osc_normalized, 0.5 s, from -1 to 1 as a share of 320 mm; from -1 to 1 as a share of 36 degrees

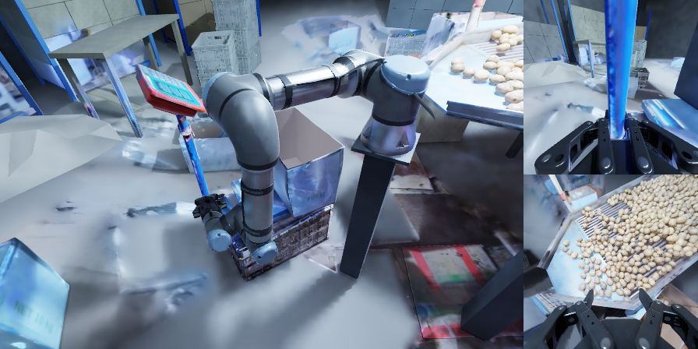R 379 -299 419, 47 1 -88, 4 -100 1, 88. L -272 828 -305, 56 76 -33, 81 -59 0, 29. Camera -751 167 503, 60 45 -66, 54 -84 -8

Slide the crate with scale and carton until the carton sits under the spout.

[0.000, 0.000, 0.000, 0.000, 0.000, 0.000, -1.00, 0.055, 0.040, 0.001, -0.002, 0.000, -0.062, 0.99]
